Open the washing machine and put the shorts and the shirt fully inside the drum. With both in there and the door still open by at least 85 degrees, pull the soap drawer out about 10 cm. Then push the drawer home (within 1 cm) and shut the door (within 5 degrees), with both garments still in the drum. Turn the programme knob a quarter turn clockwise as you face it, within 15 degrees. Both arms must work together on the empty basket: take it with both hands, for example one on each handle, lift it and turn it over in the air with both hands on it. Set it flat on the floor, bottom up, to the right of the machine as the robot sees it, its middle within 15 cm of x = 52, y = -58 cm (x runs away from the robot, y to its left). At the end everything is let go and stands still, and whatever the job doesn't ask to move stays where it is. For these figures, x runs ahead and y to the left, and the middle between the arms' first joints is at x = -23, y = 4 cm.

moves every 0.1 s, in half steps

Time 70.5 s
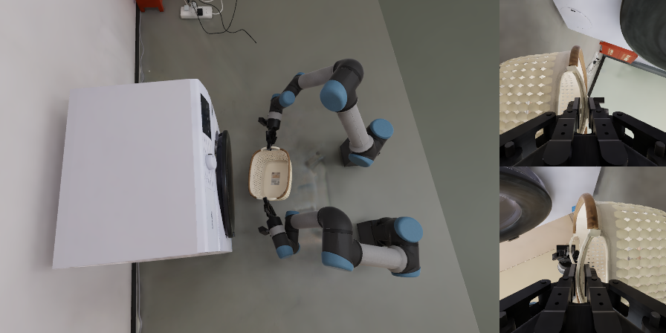C573 R526866394483519403544589509009 L521867323471523593458410509009

R437460646487522413491 L449456638527488409491
R434476652486526405491 L443472646528488403491
R434490656484530401491 L438486650528488399490
R438510660480532395491 L440508656526488393490
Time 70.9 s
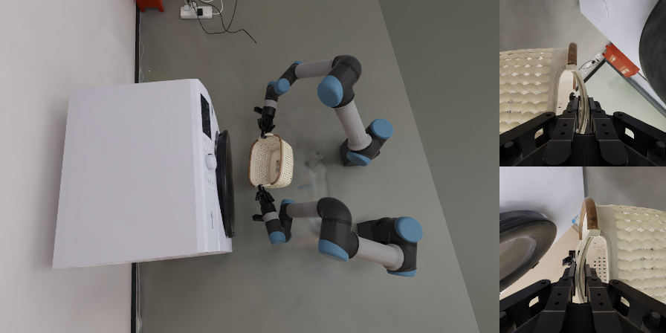C573 R519863411480520404575567499009 L514864340475523594426433497010

R442528664480534391491 L444526658524490389490
R446546666476536389491 L448546662522490387490
R450560666476536387491 L452560662522490385490
R454570666474536385491 L456572662520486383490
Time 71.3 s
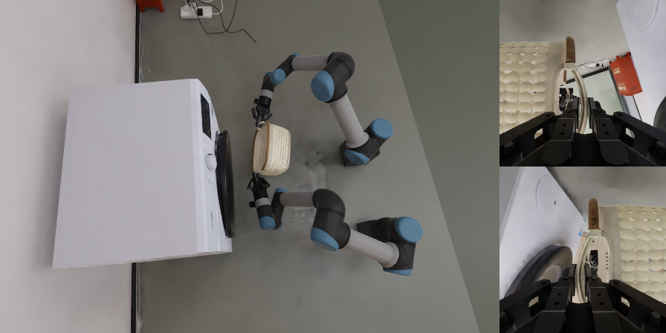C573 R512868429476522405595525482010 L507868359482524595404474488011

R456578664474534385490 L458578661520482383490
R458580661474534385490 L460582659518478383490
R460580659472532387490 L462582655518474385490
R460578653474532389490 L462580651514472384490
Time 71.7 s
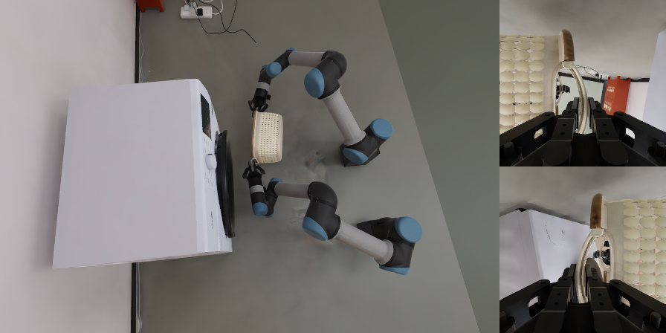C573 R507877448474523406592477469010 L502878377485524596405523479011

R460576649474532389490 L463578647512470386490
R459576643478532393490 L461578639510470388490
R459576637478532395490 L461578635510470392490
R459580629480532397490 L461582625508470396490
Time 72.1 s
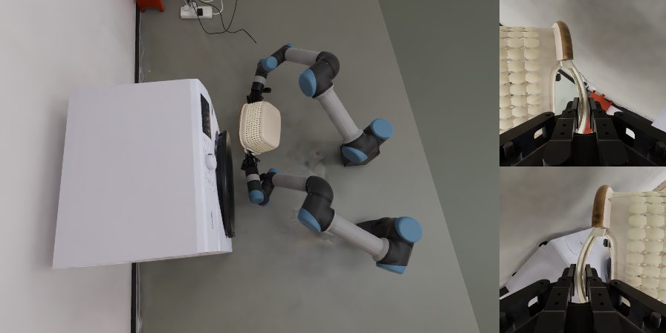C573 R501887465473526407567436462011 L497887394485526595429564471011

R461582623482530401490 L462584619508470398490
R462584613483532407490 L462586609506468404490
R464586605483534411490 L462588601503468408490
R466584595487536417490 L463586589501466416490
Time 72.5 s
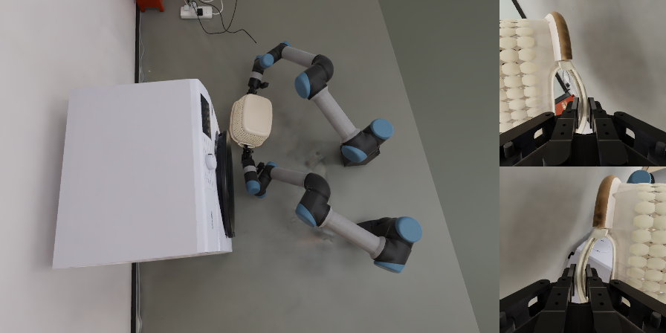C573 R497896477473530409536415462011 L493896406484530594459585466011

R467582587491538424490 L465586581499466420490
R471578575495538430490 L469580569495468428490
R474576565498536436490 L472578559492468434490
R478570551498534442490 L476572545492470442490
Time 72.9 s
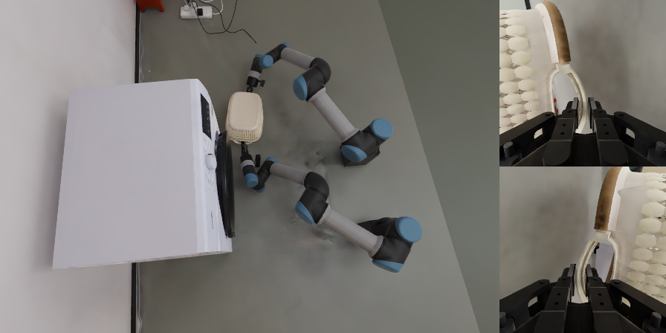C573 R492907487469537412498408462011 L489908416481537591497592462011

R482564541500532448490 L481566533490472448490
R491556530500528456490 L489558522492476456490
R499548520501524464490 L498550512491480462490
R505538514501518472490 L502540504493484472490
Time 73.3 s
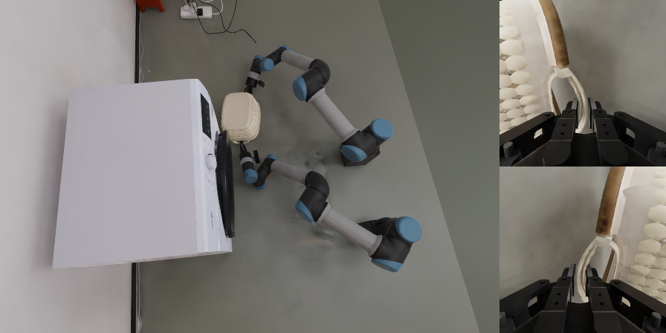C573 R491915490467543416475410464011 L487915420480544588519589460011

R508528508501514480490 L504530500495488478490
R508514508500510488490 L504520500497492486490
R506504508500506494490 L504510500498496492490
R504496510
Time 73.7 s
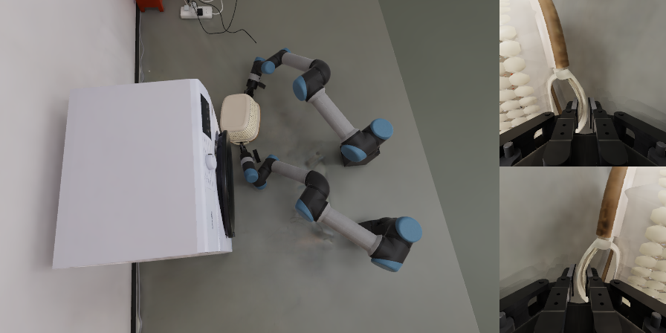C573 R492918490466545417468412465011 L488918419480547586527587459011

R502492510
R500490510
R500490510 L500496500
R500490510 L498496500
R500490510 L498496500
R500490508 L498496500
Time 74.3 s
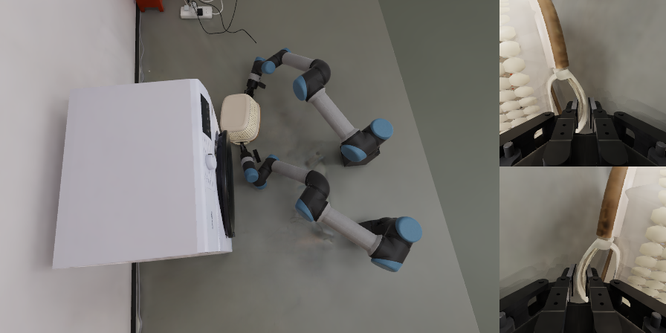C573 R492918490466545417467412465011 L488919420480547586528587459011

R500492508 L498496498
R500494508 L496496498
R500494506 L496496498
R500496506 L496496498
R500496506 L496496498
R500496506 L496496498
R500496506 L496496496
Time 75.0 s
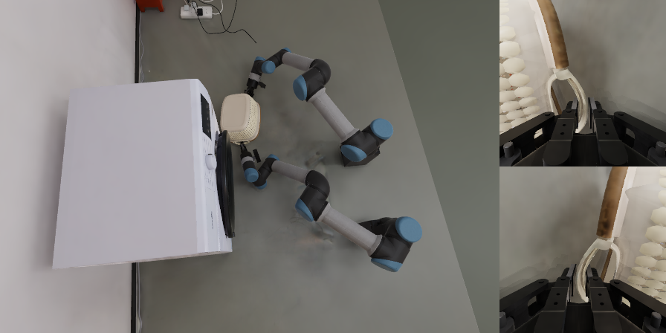C573 R492918490466545417467412465011 L488919420480547586528587459011

R500496506 L496494496500498500514
R500496506 L496494496
R500496506 L498490488500498500507
R500496506 L499486480500500500507
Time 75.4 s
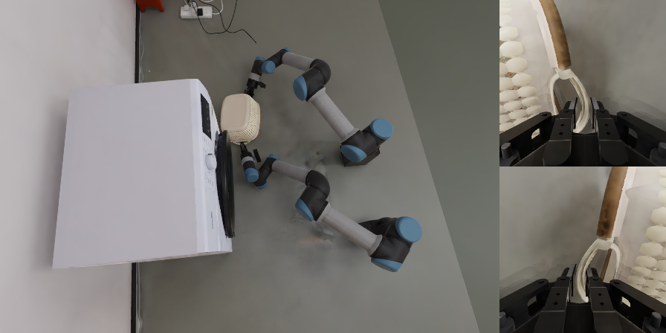C573 R492918490466545418467412465011 L488919420480547586528587459021

R500496506 L501480464
R498496502 L504474452500500502494
R498498502 L508462438
L511454430
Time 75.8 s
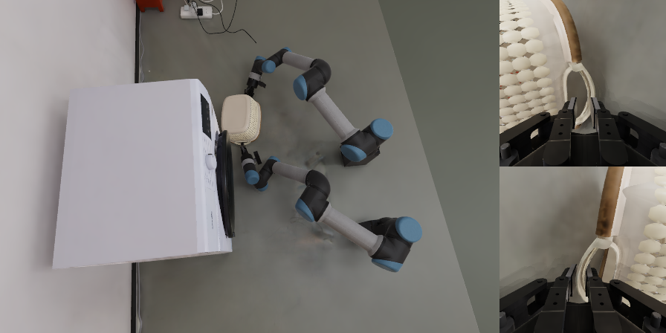C573 R492917491466545418467412465011 L489916415480548586528586458018

R498500500502496506490 L511438426
R500500498504494510490 L513426426
R500502498505490518490 L508414438502500502522
R500504496507486524490 L506406450502500502522
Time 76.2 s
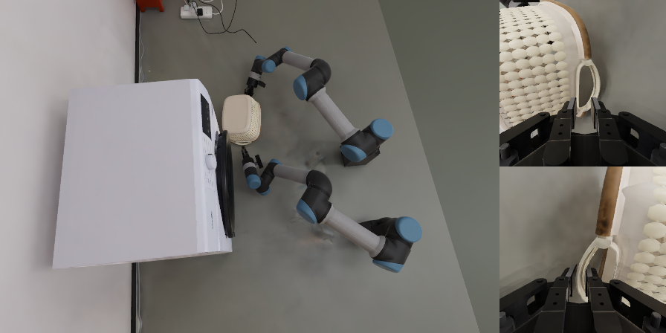C573 R491917491465545418472411463011 L491909407480548586528587458019

R502504496507488522514 L503402464502500502540
R502506496505488520500 L501398476500500500540
R506508500502492512508 L499404484500500500540
R510508508500496506508 L498408488500500500540
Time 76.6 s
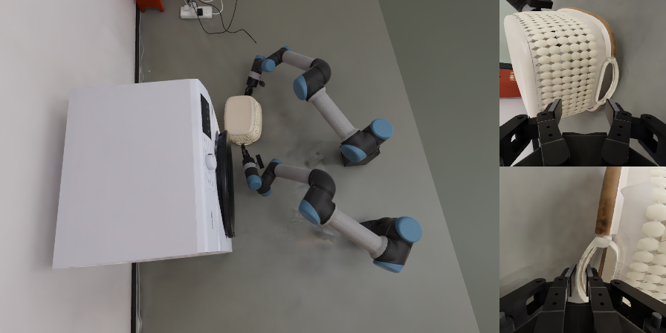C573 R491916492465545418482410459018 L492898404480547586528587459056

R515510521500498502507 L498426490500500500532
R519510529498498500494 L496442492500500502526
R523512537 L496460492500500502516
R524512541 L496476494500500502506
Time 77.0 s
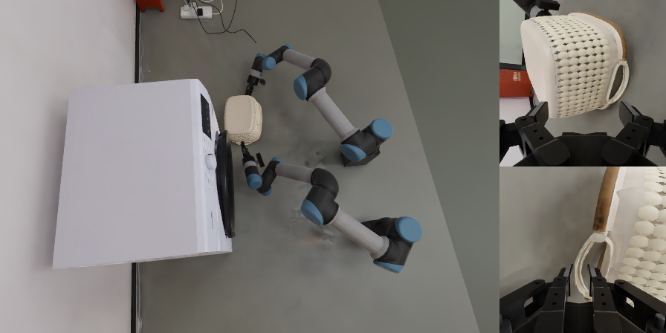C573 R493915496465544417484410459019 L492891404480547586528587459084

R526506545 L496486494
R528500549 L496492494
R528482549 L496494494
R528464549 L496494496
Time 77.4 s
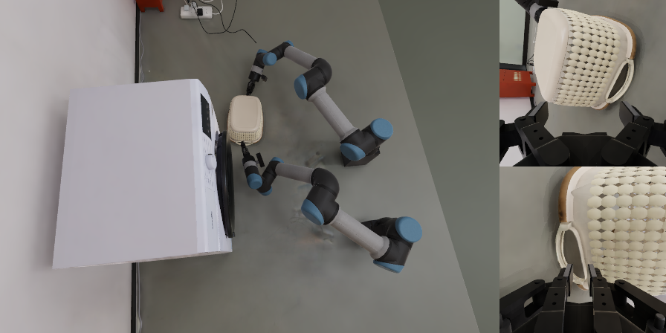C573 R495913502465544417484410459019 L492890404480547586528587459085

R525444539498500498524 L496496496
R521428529498500498524 L496496496
R515416519498500498540
R510406510500500500540
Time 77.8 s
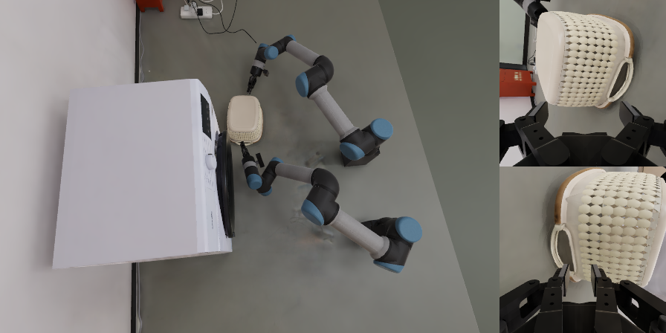C573 R497907506466544417483410459027 L492889403480547586527587459085

R508408506500500500540
R506412502500500500540
R504430500498500498534
R504446498498500498526
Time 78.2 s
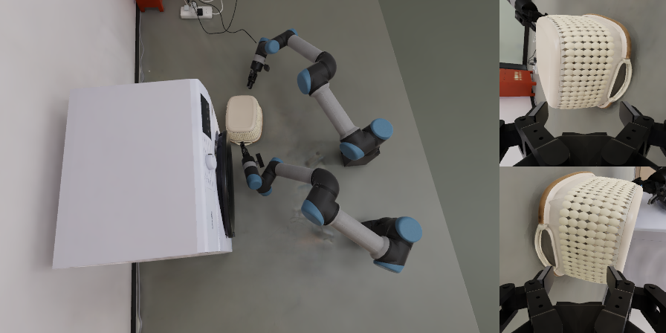C573 R498894507465544417484410459069 L491889403480547586527587459085

R504468496498500498522
R504482496498500498510
R504494496
R504500496
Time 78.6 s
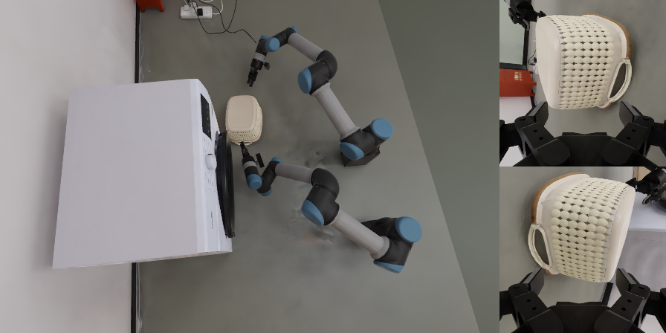C573 R498891508465544417484410459085 L491889403480547586527587459085

R504502496
R502504496
R502504496
R502504496
R502504496
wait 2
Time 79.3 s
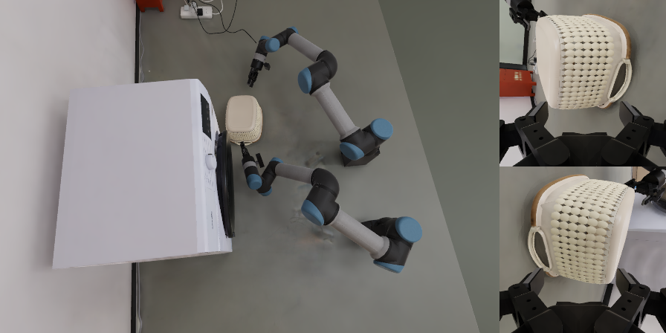C573 R499891507466544417483410460085 L491889403480547586527587459085

hold
hold
hold
hold
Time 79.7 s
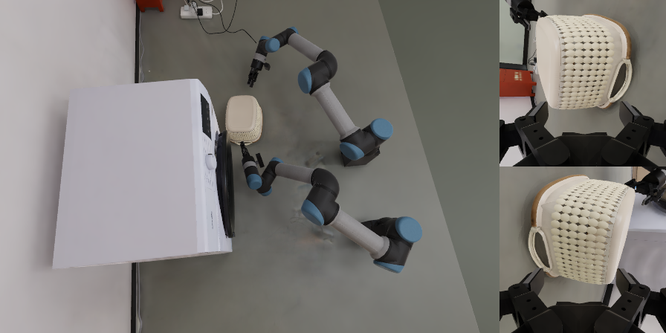C573 R499891507466544417483410460085 L491889403480547586527587459085

hold
hold
hold
hold
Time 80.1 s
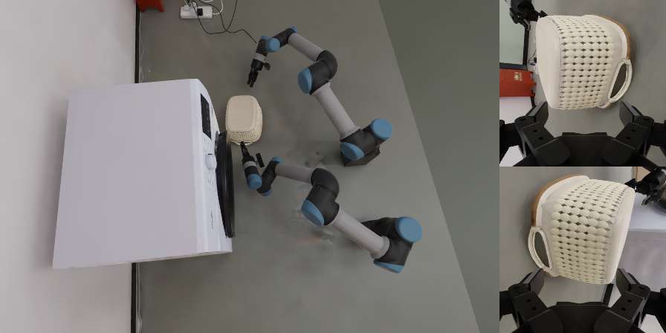C573 R499891507466544417483410460085 L491889403480547586527587459085

hold
hold
hold
hold
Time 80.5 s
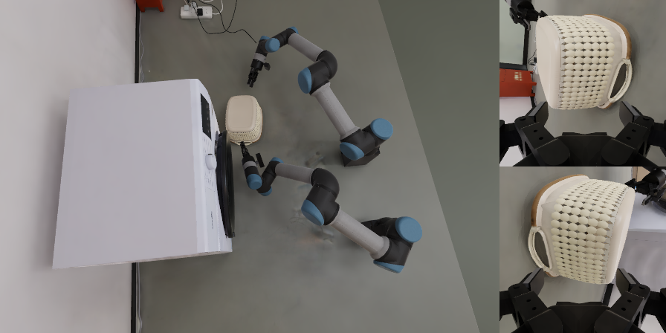C573 R499891507466544417483410460085 L491889403480547586527587459085

done
